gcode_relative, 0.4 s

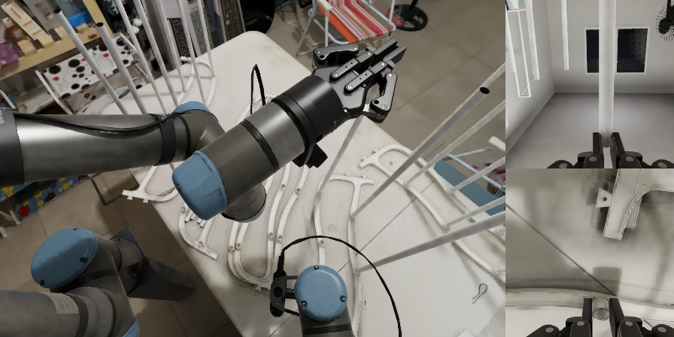R 353 -80 29, 10 -10 -99, 74 67 0, 18. L 562 120 519, 99 -5 13, 5 100 0, 11. Camera 235 -2 774, 28 36 -89, 78 -63 -1

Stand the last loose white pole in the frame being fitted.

T1 G91 G1 X0.0 Y0.0 Z0.0 A0.0 B0.0 C0.0 S0.4
T2 G91 G1 X-0.1 Y0.2 Z-2.0 A0.0 B0.0 C0.0 S0.0
